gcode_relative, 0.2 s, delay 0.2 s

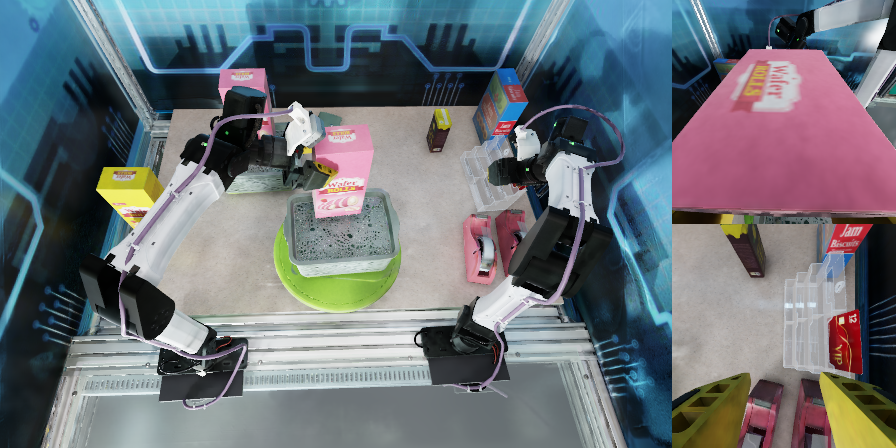R 365 -448 169, 52 8 -85, 7 -100 -6, 60. L 286 1 351, 8 -93 -36, -100 -9 1, 61. Camera -173 33 931, 48 -5 -87, -7 -100 2

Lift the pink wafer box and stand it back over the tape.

T1 G91 G1 X4.3 Y-15.9 Z-2.7 A-0.2 B-1.1 C-1.0 S61.4
T2 G91 G1 X-0.1 Y-0.1 Z-0.3 A-0.1 B-0.2 C0.0 S49.9
